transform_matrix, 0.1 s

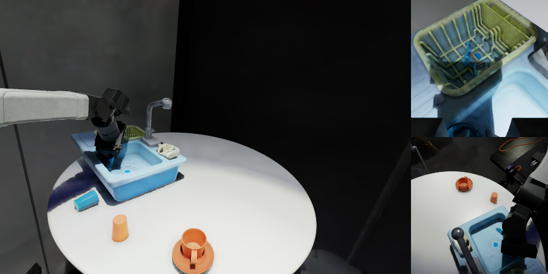R 579 203 80, 51 48 -71, 62 -78 -7, 22. Camera 193 -361 431, 82 44 -36, 52 -85 13
matrix: 0.590 0.624 0.513 0.579 0.406 -0.778 0.479 0.203 0.698 -0.074 -0.712 0.080; gripper: 0.022

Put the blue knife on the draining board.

matrix: 0.587 0.616 0.525 0.579 0.404 -0.785 0.470 0.197 0.701 -0.064 -0.710 0.086
